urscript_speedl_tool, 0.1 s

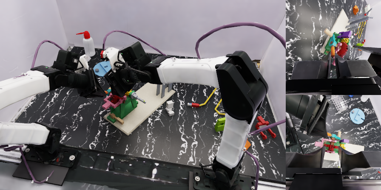R -99 545 618, -66 57 49, 51 -13 85, 49. L -165 587 630, 54 63 56, 80 -59 -11, 13. Camera 716, 0 69 72, 100 0 0

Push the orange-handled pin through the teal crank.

speedl(in_tool([0.000, 0.000, 0.000, 0.00, 0.00, 0.00]), a=5) # right
rq_move(116) # right
speedl(in_tool([-0.011, -0.007, 0.011, 0.03, -0.04, -0.01]), a=5) # left
rq_move(255) # left
